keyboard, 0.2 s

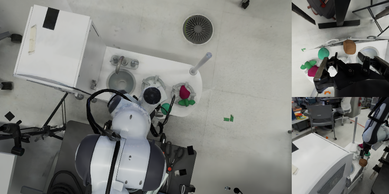R -2 1249 57, -9 99 -6, -95 -6 31, 81. Camera 1351, 0 100 8, 100 0 0

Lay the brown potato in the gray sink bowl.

> a7 f3 q1
